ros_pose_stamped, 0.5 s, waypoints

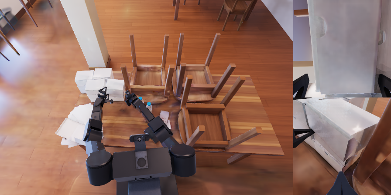R 632 112 192, 74 57 -37, 63 -77 9, 0. L 710 286 183, 92 -38 -3, -3 2 -100, 94. Camera -180 -24 1324, 57 -3 -82, -8 -100 -2
right_pose: {position: {x: 0.6324, y: 0.1122, z: 0.1919}, orientation: {x: -0.769, y: -0.304, z: -0.540, w: 0.154}}
right_gripper: {position: 0.0000}
left_pose: {position: {x: 0.7103, y: 0.2862, z: 0.1829}, orientation: {x: -0.396, y: 0.599, z: -0.578, w: 0.388}}
left_gripper: {position: 0.0942}

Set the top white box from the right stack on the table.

right_pose: {position: {x: 0.6324, y: 0.1122, z: 0.1918}, orientation: {x: -0.769, y: -0.305, z: -0.540, w: 0.154}}
left_pose: {position: {x: 0.7115, y: 0.2769, z: 0.1817}, orientation: {x: -0.395, y: 0.598, z: -0.582, w: 0.384}}
left_gripper: {position: 0.0862}
